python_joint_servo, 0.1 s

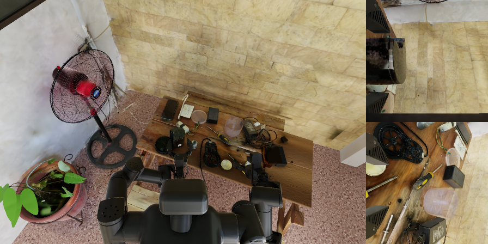R joints 19 -18 -31 -154 -11 84 33, 392 -345 119, 72 17 -67, 22 -98 -1, 71. L joints -63 14 -124 -75 58 -42 90, 548 14 89, 100 8 1, 8 -100 -2, 99. Camera -98 0 1244, 55 -1 -83, 0 -100 1
right.servo_j([0.326, -0.311, -0.543, -2.686, -0.200, 1.472, 0.582])
right.gripper.move(0.071)
left.servo_j([-1.097, 0.243, -2.164, -1.314, 1.018, -0.727, 1.563])
left.gripper.move(0.099)

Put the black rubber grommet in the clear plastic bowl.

right.servo_j([0.213, -0.391, -0.550, -2.580, -0.578, 1.564, 0.220])
right.gripper.move(0.031)
left.servo_j([-1.078, 0.380, -2.084, -1.528, 0.921, -0.622, 1.570])
left.gripper.move(0.098)
